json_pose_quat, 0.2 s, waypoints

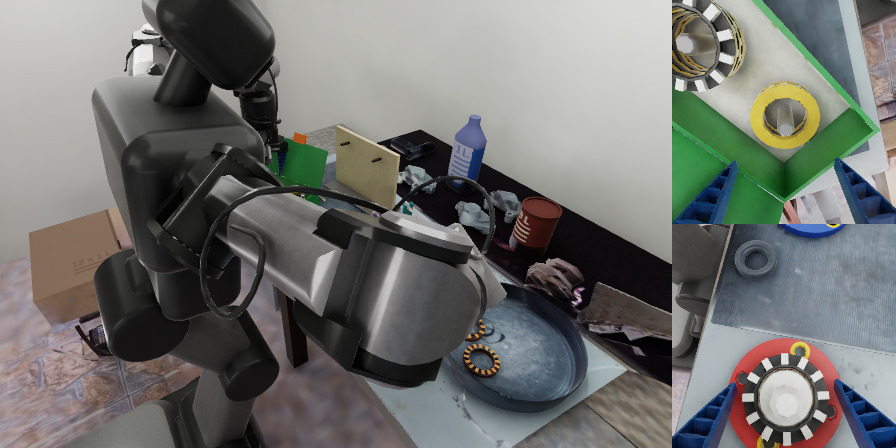R 236 -247 28, -9 56 -83, 98 17 1, 77. L 245 282 77, -1 0 -100, -94 34 1, 75. Camera -111 -650 659, 42 67 -62, 84 -54 0
{"right": {"position": [0.236, -0.247, 0.028], "rotation": [0.222, -0.613, -0.733, -0.194], "gripper": 0.077}, "left": {"position": [0.245, 0.282, 0.077], "rotation": [0.003, 0.575, -0.818, -0.001], "gripper": 0.075}}

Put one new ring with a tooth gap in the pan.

{"right": {"rotation": [0.222, -0.612, -0.734, -0.193], "gripper": 0.078}, "left": {"position": [0.242, 0.275, 0.074], "gripper": 0.074}}
